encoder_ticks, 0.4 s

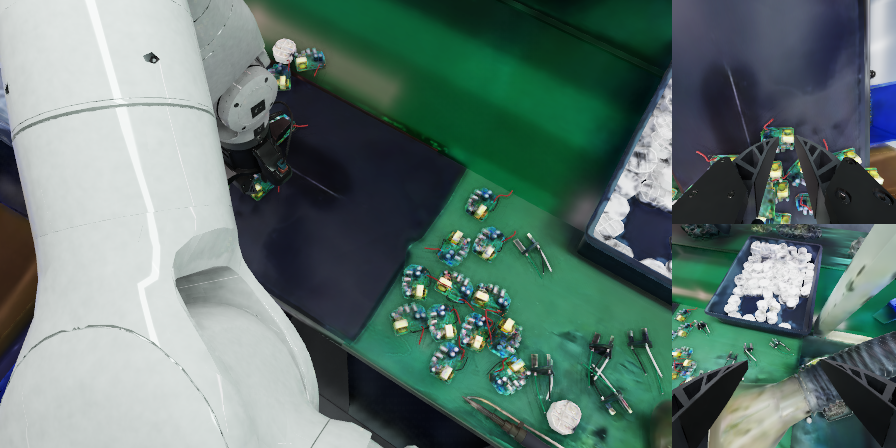R joints -21 12 0 -131 96 37 -20, 357 -316 229, 53 14 -83, 25 -97 -1, 89. L joints -28 -48 104 -96 -37 -9 -13, 282 449 58, 1 -1 -100, -99 16 -1, 30. Camera 39 141 805, 31 20 -93, 55 -83 0
1807,2184,2046,561,3139,2464,1825,89,1725,1506,3229,960,1629,1944,1906,30

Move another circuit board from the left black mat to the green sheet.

1807,2184,2046,561,3139,2464,1825,89,1741,1515,3230,991,1632,1928,1901,30
